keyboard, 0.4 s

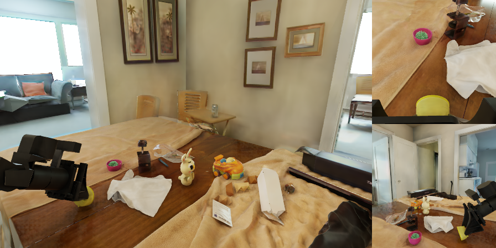R -320 390 552, 22 55 81, 96 -1 -26, 45. Camera 437, 0 29 96, 100 0 0

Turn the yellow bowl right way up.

> d1 f24 w3 i2 z28
